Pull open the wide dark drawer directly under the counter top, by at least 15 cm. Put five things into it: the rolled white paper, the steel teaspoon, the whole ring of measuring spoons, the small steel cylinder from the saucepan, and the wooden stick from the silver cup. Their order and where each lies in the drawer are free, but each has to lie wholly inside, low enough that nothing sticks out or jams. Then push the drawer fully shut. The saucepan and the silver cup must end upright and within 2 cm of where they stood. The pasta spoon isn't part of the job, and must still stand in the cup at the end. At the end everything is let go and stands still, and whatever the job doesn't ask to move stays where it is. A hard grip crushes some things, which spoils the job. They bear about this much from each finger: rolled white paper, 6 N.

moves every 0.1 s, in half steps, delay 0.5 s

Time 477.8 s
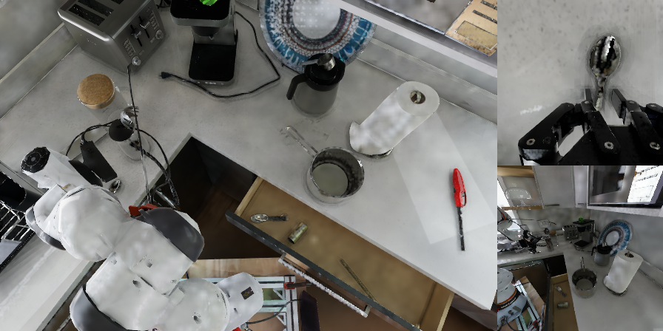C570 R377754315500600501565500424024e459628254

R500500500499498499492
hold
hold
hold
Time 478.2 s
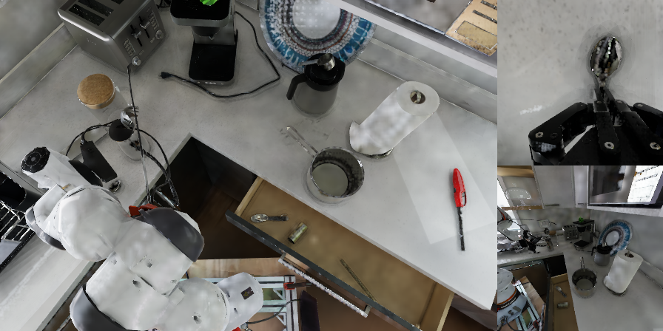C570 R377754315500600501565500424008e459628254

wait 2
R496500502
R496500502
R496500502
hold
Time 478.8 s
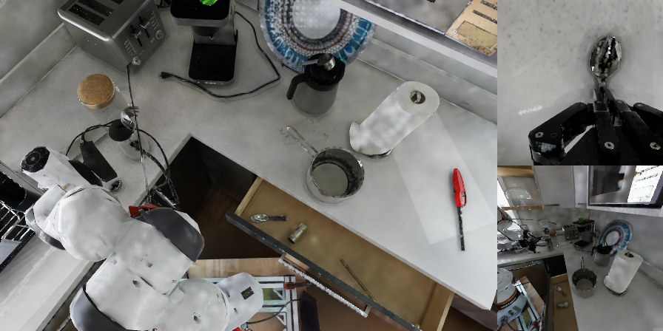C570 R377754315501600500566499425008e459628254

hold
hold
hold
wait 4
R501482499
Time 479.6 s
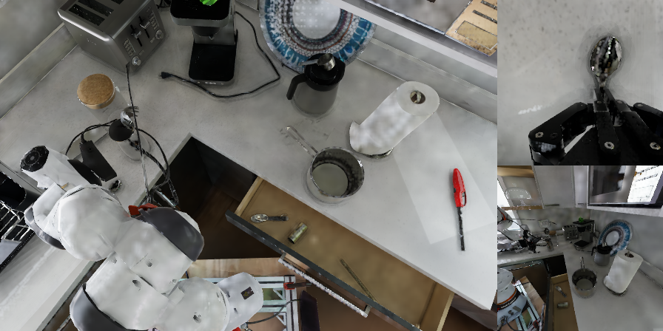C570 R377754315501600500566499425008e459628254

R503462497
R515452489499504501492
R528448477500508503492
R559448454500516503492
R591450433500524503492
R627452426500530503492
R651452425501536501492
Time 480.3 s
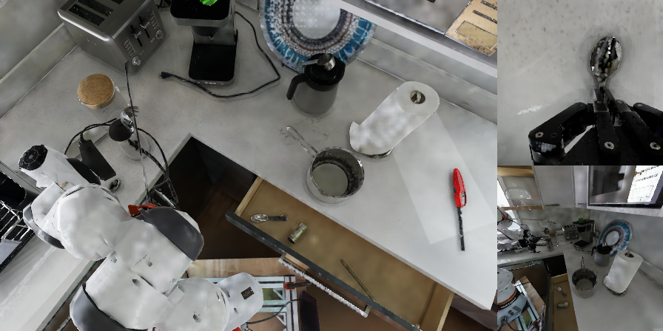C570 R377751316501600500566499425008e460627252

R672456447504540501492
R681460465506542502492
R692466488504544504492
R696472502504546504492
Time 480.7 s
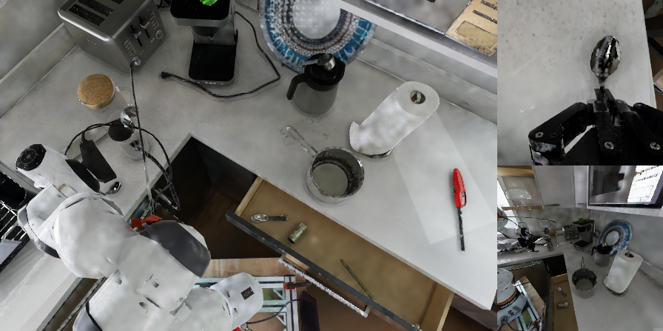C570 R383746310501600498561498421008e465625243

R698476512503546505492
R696478513503544505492
R694480514503542505492
R694482514504540504492
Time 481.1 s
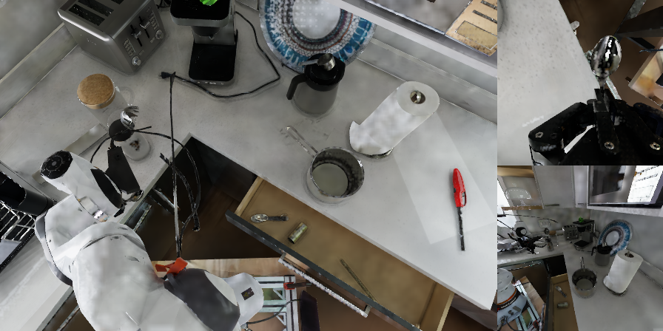C570 R407740306502600499546498411008e476623226

R693484508504538501492
R692486504506538500492
R689490494506538500492
R689494485504540501492
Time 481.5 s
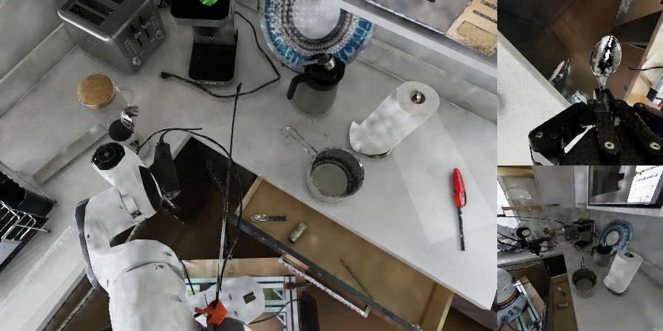C570 R435737311501600498525498403008e483624213

R687498476503542500492
R686502467503544500492
R682506458503550500492
R678508449503556500492
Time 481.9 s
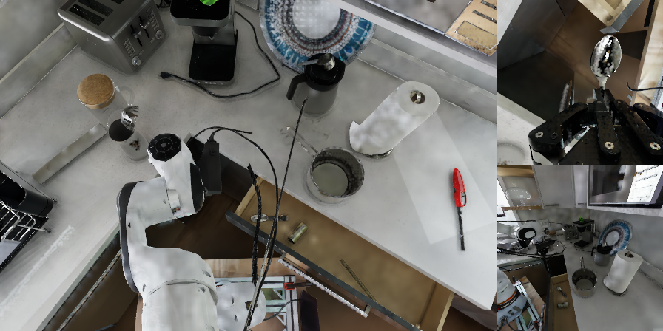C570 R464734314500600498505498400008e484627205

R672512438503560500492
R669516433503562500492
R663520425504564498492
R660524422504564498492
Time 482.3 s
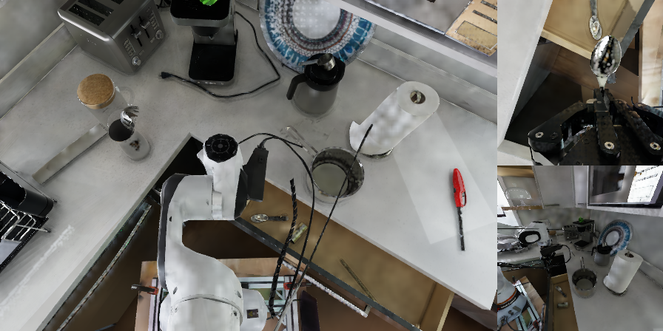C570 R497734311500600498478498402008e481628200

R660530422503564497492
R660536422503562497492
R657550425503564497492
R656560429501566496492
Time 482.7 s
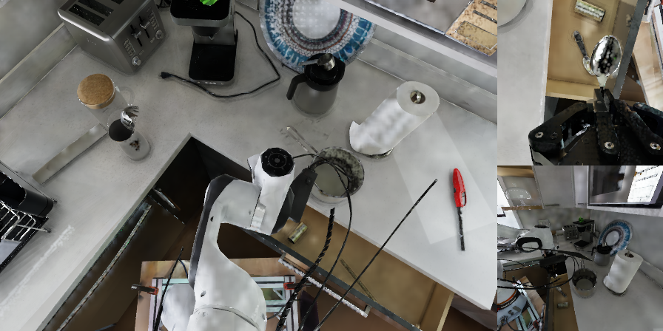C570 R520735302499600498453498412008e477628200

R637580439498562496492
R621594447498558496492
R597612460497540497492
R579626471497524497492
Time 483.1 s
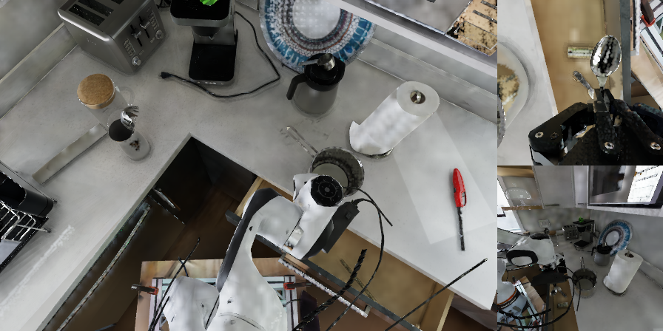C570 R547740288498600500426499433008e477627205

R553636485499514499492
R535640496501508499492
R523636501
R516630500
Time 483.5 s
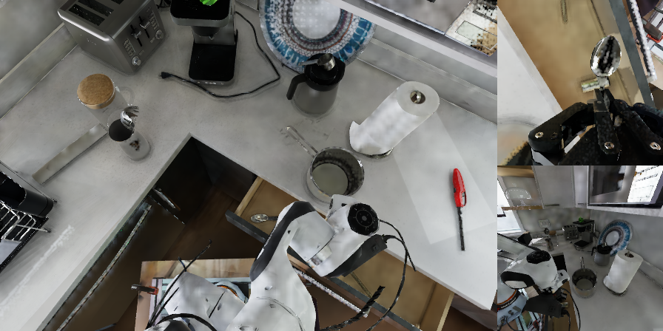C570 R562750279499600500413499451008e483624216

R514616496
R514606493497500495492
R515588495497500495492
R515574495
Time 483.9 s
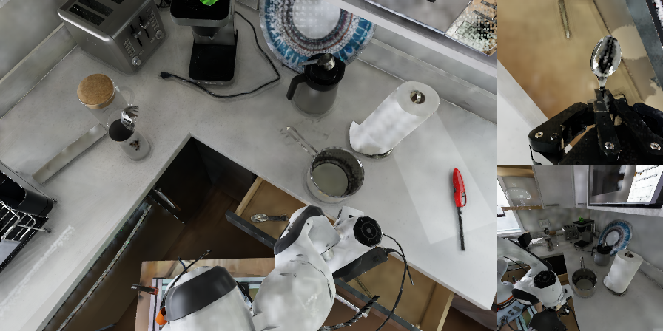C570 R567771278498600501410499456008e495625237

R515558492
R515548492
R514538491501504496492
R512534492501504496492
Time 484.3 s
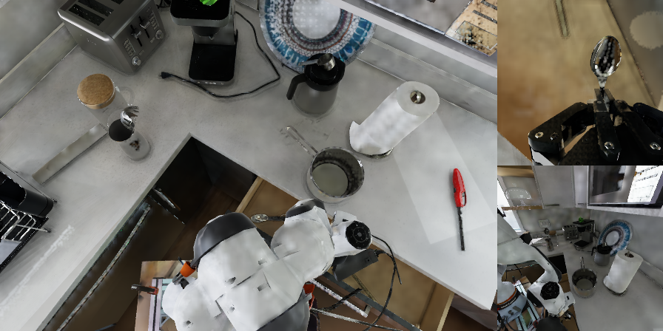C570 R567785278498600500410498456008e502629254

R511522491501504496492
R509514492501504496492
R509506492502506494516
R508502494502506494516
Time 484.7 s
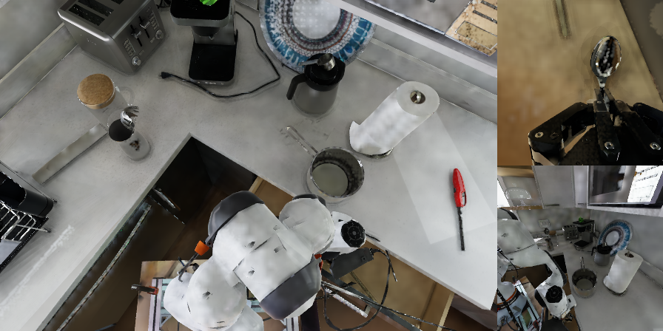C570 R568794278498600499411498455008e507634263

R507500493502506494515
R505500491502504494506
R502500491
R498500490
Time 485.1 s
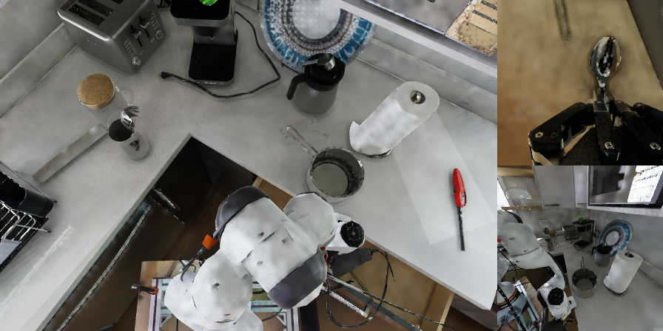C570 R568796278498600498411497455013e509636265

R495500493
R494498498
R494498500
R496498502
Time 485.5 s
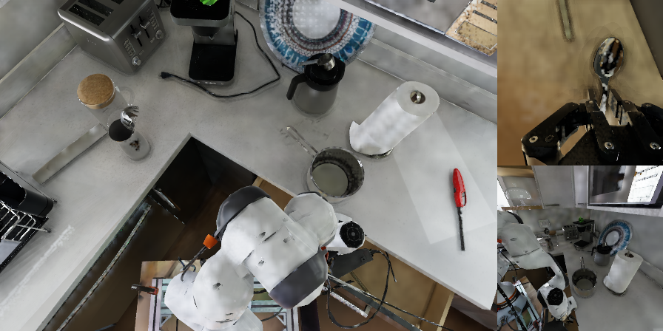C570 R570796278500600500410500456024e510636265

R499496501
R499496501
R499496501
R499496501
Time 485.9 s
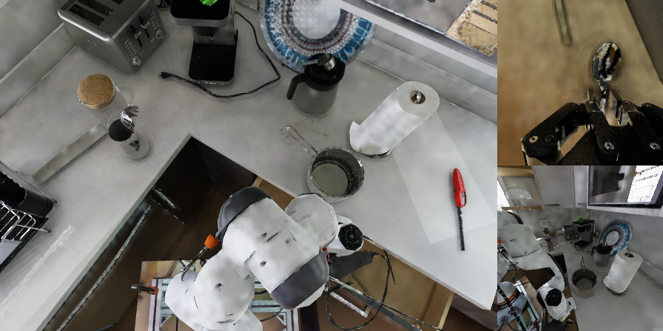C570 R569796277500600499410500457024e510636265

R499496501
R499496501
hold
hold
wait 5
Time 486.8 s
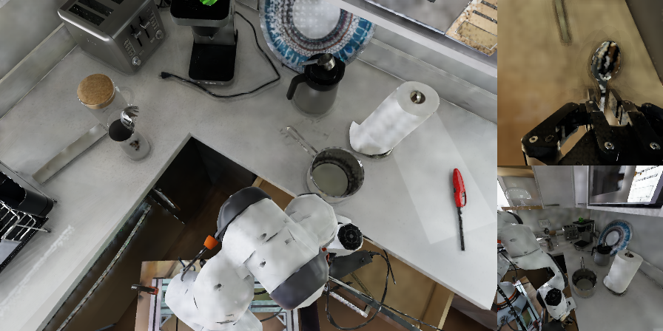C570 R569796277500600500410500457024e510636265

R500484500
R500468500
R499450499
R494438500
R490428499
R487424499500504506500
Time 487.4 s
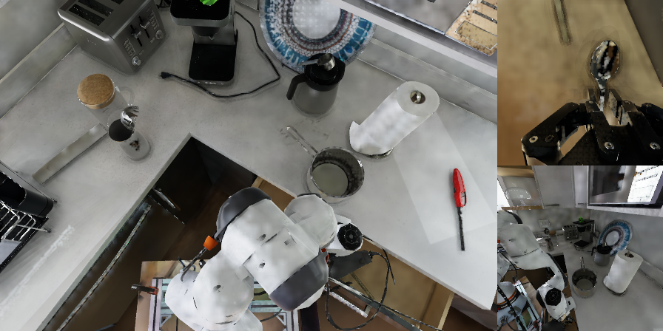C570 R569795277501600500410501456024e508635264

R486416498502504504500
R486412498502504504500
R486406498502510504500
R486402498502514504500
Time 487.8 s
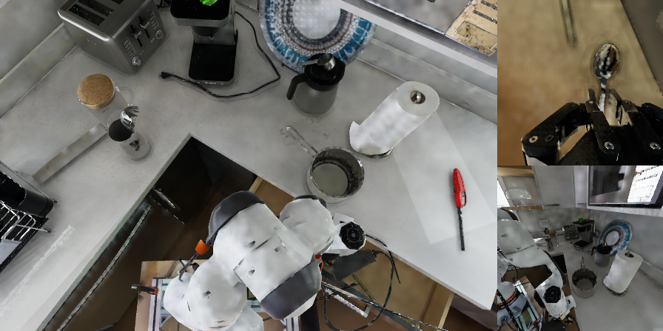C570 R571787277502600499411501455024e504631258

R485396502503532503540
R485390505501548501540
R477400511500564500537
R470412522499572499527
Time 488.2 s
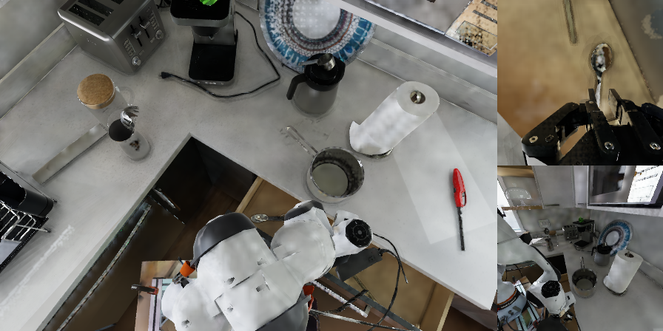C570 R570776277501600499410500456024e498626244

R453422536496584499518
R438430544494592500508
R409436558493570499500
R387436568494544498500
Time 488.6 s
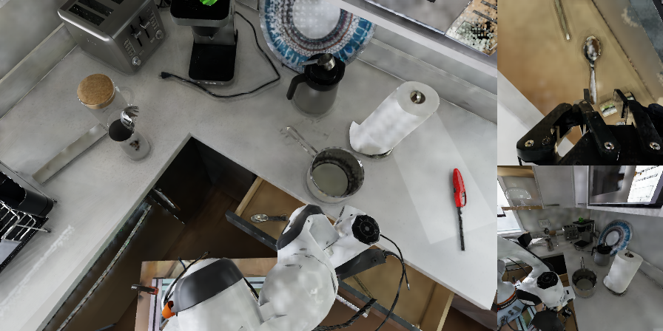C570 R567762280499600502403500477051e491623228

R367444575494526498500
R355450577496518499500
R345462579496514499500
R342470579496512499500
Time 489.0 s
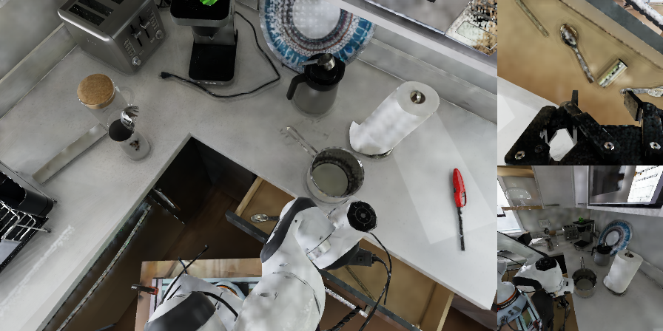C570 R558752288499600502401498512064e485623219

R339478577494510500500
R340482575494510500500
R339484571494510500500
R338484565494512500500
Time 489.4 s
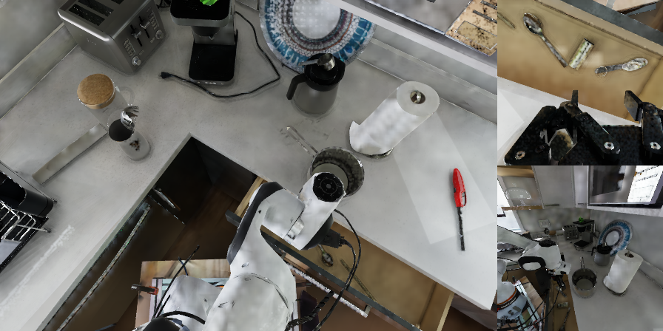C570 R537745302500600502402500520064e478624213

R334482558494512500500
R330480553493512499500
R327478542493512499500
R325480532492514501500
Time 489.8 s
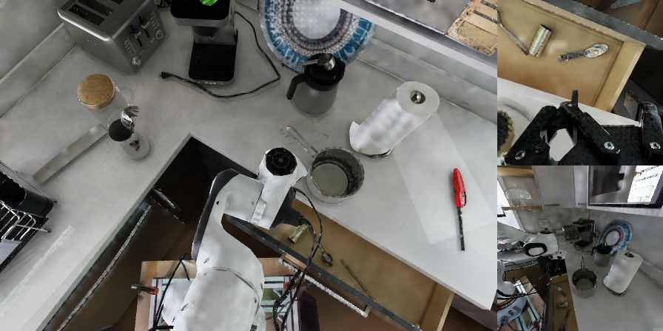C570 R508742316500600502402499522064e476625211

R321480518490522502500
R319482508487528502500
R318480494487532502500
R316480484487534502500
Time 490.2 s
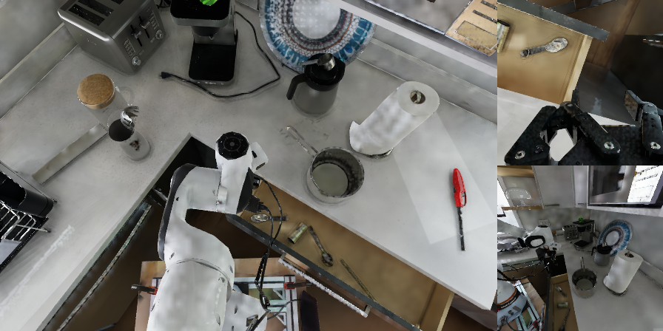C570 R481739323500600503403499524064e475624212

R317480469487536502500
R319478457486536501500
R318478452486534501500
R318478452486534501500
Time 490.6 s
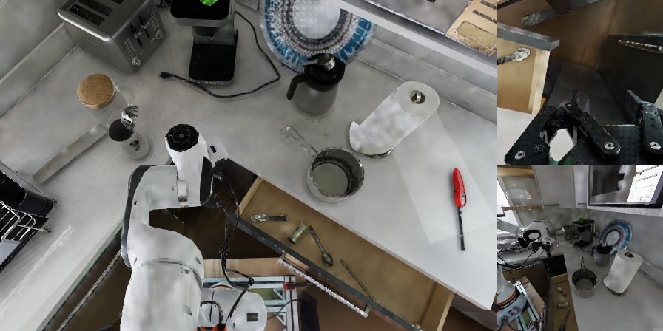C570 R457736323499600502406498533064e474625212

R315482468485534502500
R313486485485534502500
R311492515482528505500
R308498539481522507500
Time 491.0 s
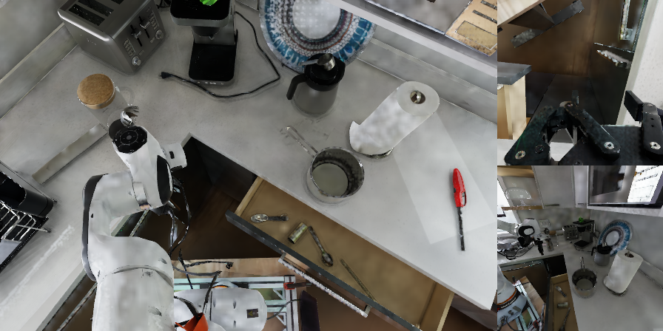C570 R430732317498600501411498546064e472625213

R316504572478518507500
R324512603479516506500
R330518622478514507500
R332522629478514507500
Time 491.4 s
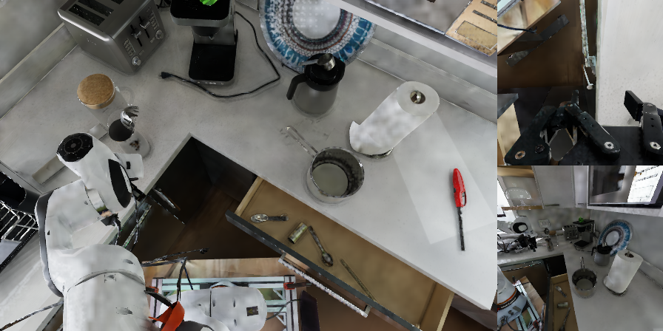C570 R401728312495600499419497559064e468624222

R341524626478514507500
R344524619479514506500
R362524608482512503500
R379524601483512501500
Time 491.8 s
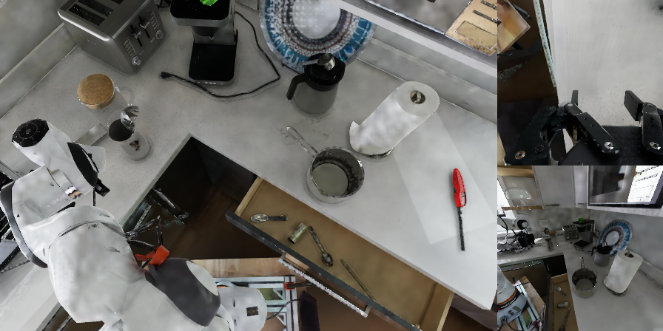C570 R379727320492600497422496562064e465625242

R402524587486512498500
R421524577490512496500
R444526563491510495500
R462524552493510493500
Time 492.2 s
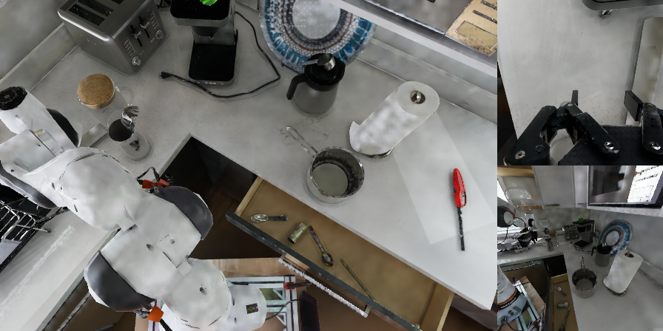C570 R355728337486598490424496565064e458636270

R480524541495510493500
R492524533497510492500
R502524525497508492500
R506524521497508492500
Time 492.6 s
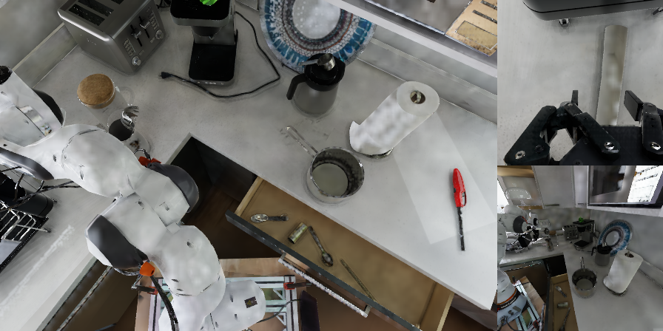C570 R344728344483598486425496566064e451646281

R508524521498508490500
R510524519498508490500
R505520518498508493500
R499514513500506497500
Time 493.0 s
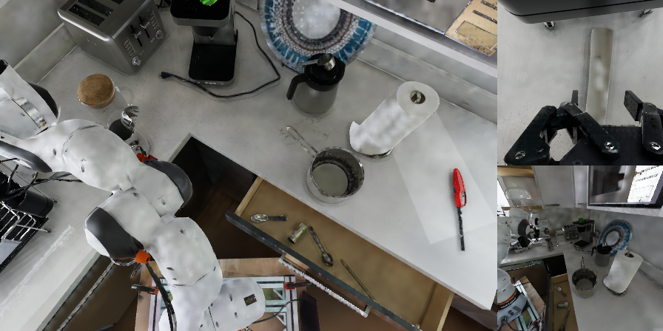C570 R341728346483597485425497566064e448651284

R498506509
hold
R500494500
R503494497
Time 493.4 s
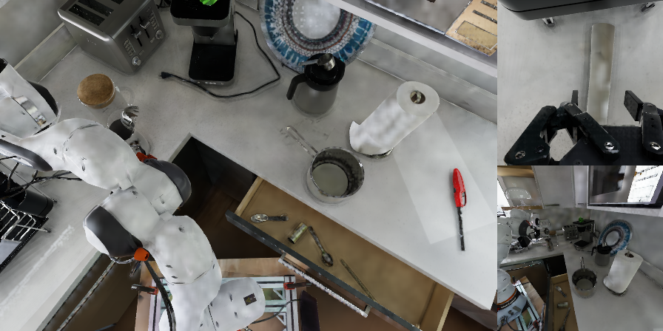C570 R342731348486598485427500568064e447652285

R504496498
R505498497
R505498497
R505498497
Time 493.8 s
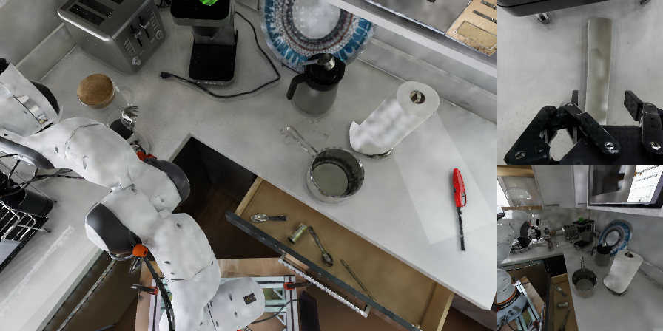C570 R341732349485598485428500569064e446654286

R505498497
R505498497
R505498497
R505500497
R505500497
R504502498
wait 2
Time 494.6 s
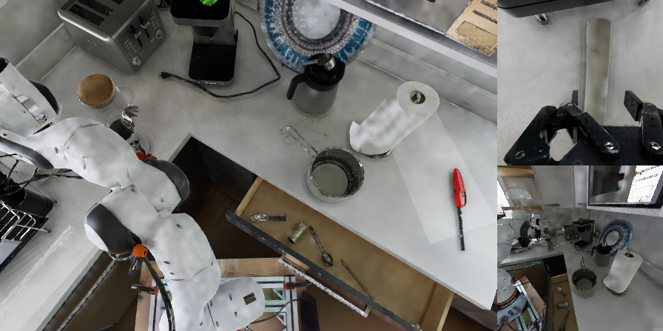C570 R341731349485598485428500569064e446654286

hold
hold
hold
hold
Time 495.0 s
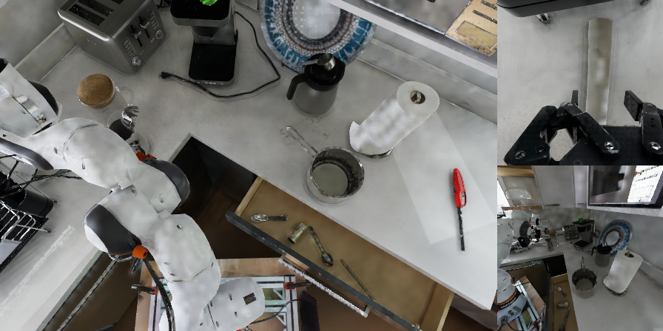C570 R342731349486598485428500569064e446653286

hold
R499518507
R502538513
R504566520499502501500
R504588525
R500588521
R494582516
R489564509
R488550505
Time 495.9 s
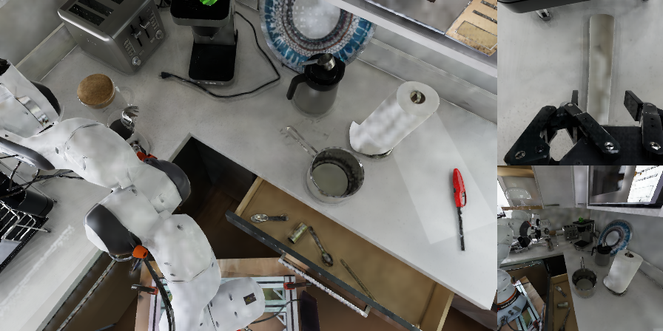C570 R343734350487598486428501570064e446654286

R488542505
R488538505
R488530505
R488522505
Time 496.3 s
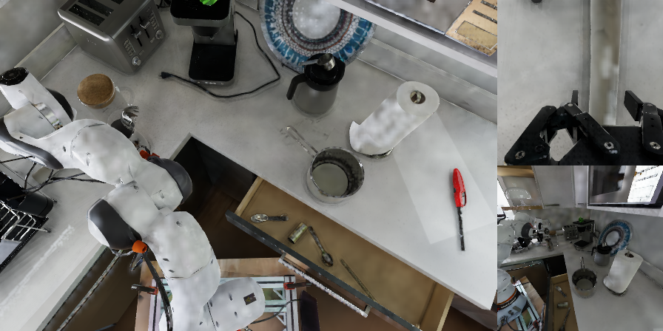C570 R345746352487598485429501571064e446656288

R488516505
R488512505
R488510505
R490506505
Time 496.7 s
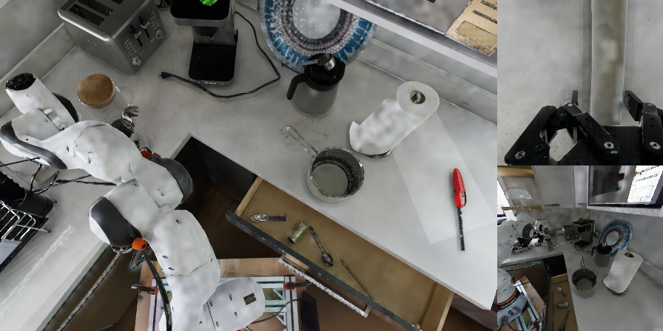C570 R345751352486598484430501571064e446658289

R493502505
R495500506
R498498506
R499498504
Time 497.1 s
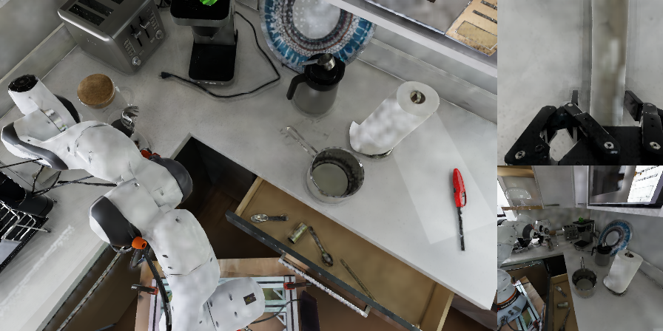C570 R344752352486598484429501570064e445658290

hold
hold
hold
hold
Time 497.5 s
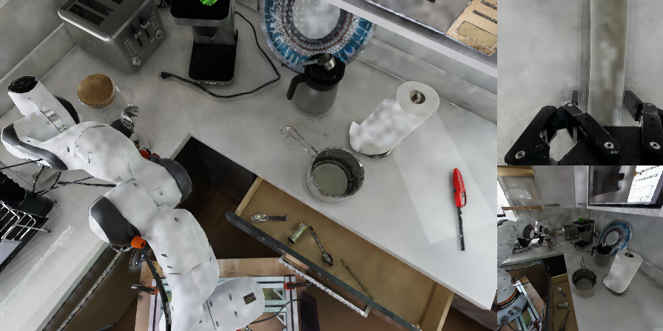C570 R343753352485598485428500570064e445659290

hold
hold
hold
hold
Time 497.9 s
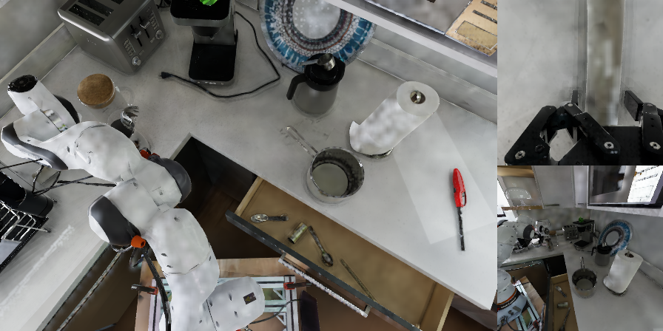C570 R343753353485598485428500570064e444660290

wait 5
R500500500500502500478
R500500500500502500478
R500500500500502500481
R500500500500502500492
hold
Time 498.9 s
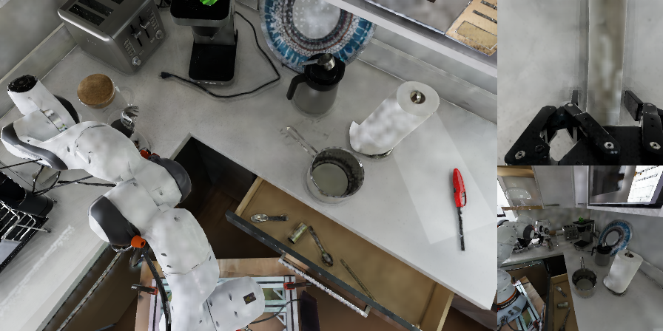C570 R343753353486598485428500570064e444660290

hold
hold
hold
hold
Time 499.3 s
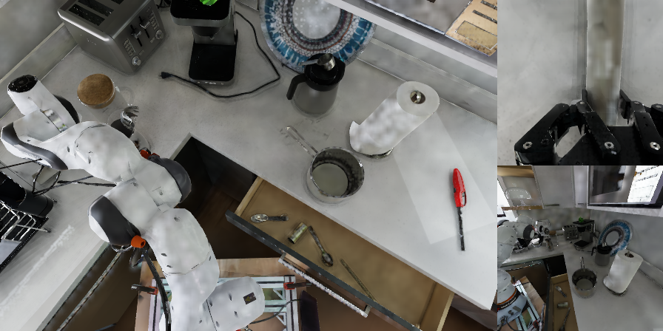C570 R343753353486598485428500570041e444660290

hold
hold
hold
hold
R500488500
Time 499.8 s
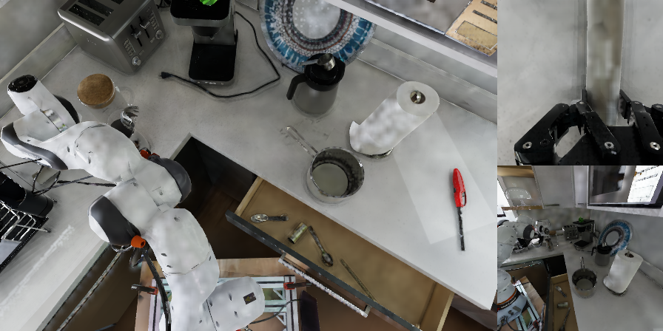C570 R343753353486598485429501570042e444660290

R500476500
R500468500
R503462497
R502470494
R502478491
R501486490
R501492490
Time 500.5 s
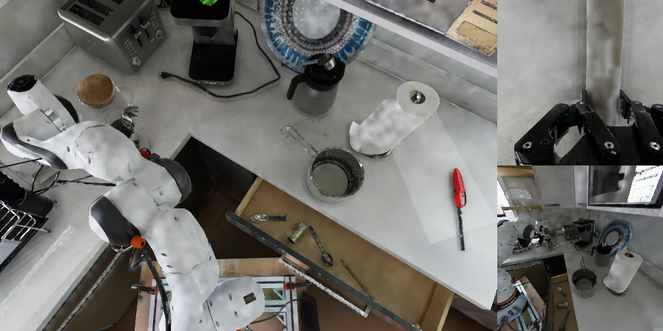C570 R343751353485598485429500570042e445659290

R502492491
R502492491
R501492493
R500492494
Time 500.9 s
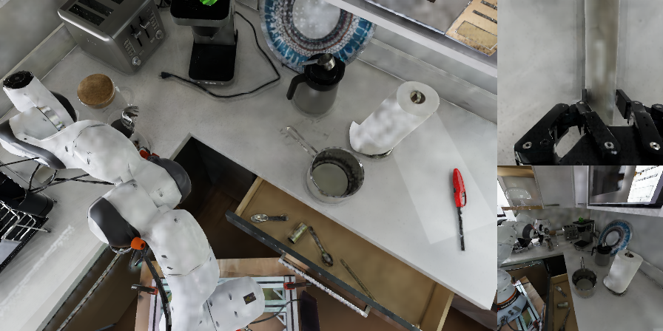C570 R343749354485598486429499570042e445658289

R500494494
R498498496
hold
hold
hold
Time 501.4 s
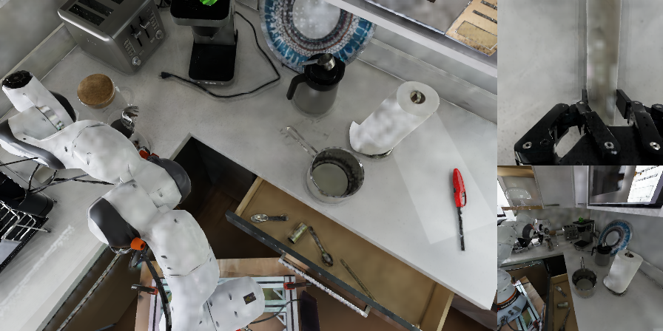C570 R344748353486598485429500570042e445658289

hold
R501512501500498500512
R501522501500498500512
R503532503500498500509
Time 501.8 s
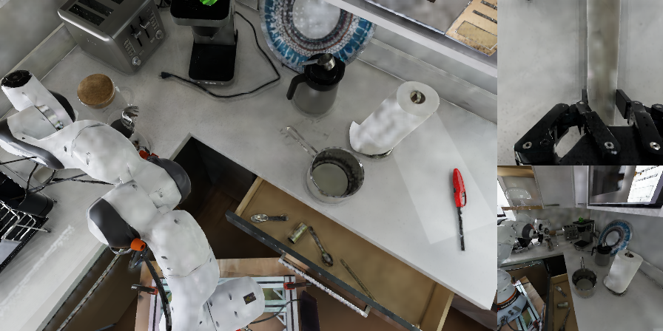C570 R343747353485598485429500571042e445658289

R503540503
R499534504
R495526506
R492518506
R491512508504498504500
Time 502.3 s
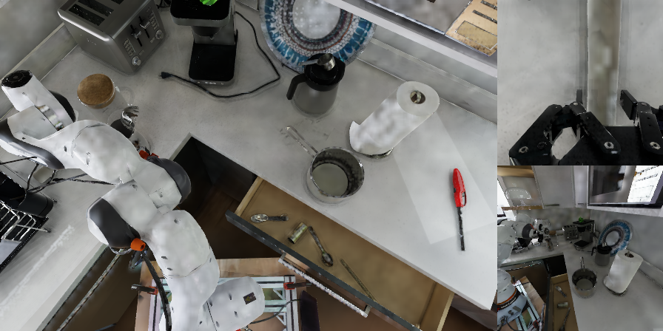C570 R344748352486598484429501571054e445658289

R491512508504498504500
R493512507
R496510504
R499506504
